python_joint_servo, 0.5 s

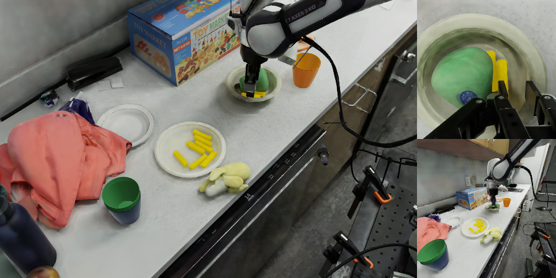R joints -31 18 18 -117 -7 134 -28, 574 -141 46, 0 0 -100, -33 94 0, 26. Camera 247 611 802, 34 -55 -77, -86 -52 -1
arm.servo_j([-0.543, 0.309, 0.312, -2.048, -0.122, 2.346, -0.495])
arm.gripper.move(0.026)

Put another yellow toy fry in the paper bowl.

arm.servo_j([-0.527, 0.265, 0.319, -2.032, -0.099, 2.290, -0.461])
arm.gripper.move(0.027)
